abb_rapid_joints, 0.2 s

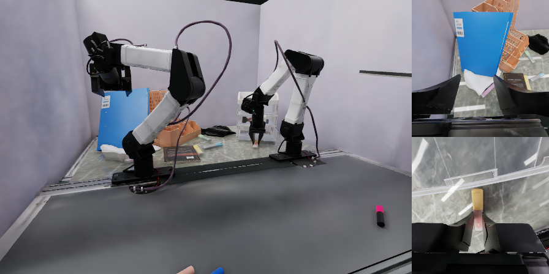R joints 15 80 36 -34 18 53, 222 -266 18, 29 -24 -93, -63 -78 0, 22. L joints 48 42 51 -37 49 22, 229 390 280, 95 -7 -30, -7 -100 0, 86. Camera -677 316 307, 92 -31 -24, -32 -95 0
T_ROB_R: MoveAbsJ [15.1,79.7,35.8,-34.2,17.5,52.9], vmax, fine, tool0;
T_ROB_R: g_MoveTo 22.2;
T_ROB_L: MoveAbsJ [47.7,42.3,51.3,-36.9,48.6,21.7], vmax, fine, tool0;
T_ROB_L: g_MoveTo 86.1;

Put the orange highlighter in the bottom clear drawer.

T_ROB_R: MoveAbsJ [15.1,77.8,37.4,-37.4,17.4,52.5], vmax, fine, tool0;
T_ROB_R: g_MoveTo 0.0;
T_ROB_L: g_MoveTo 86.8;
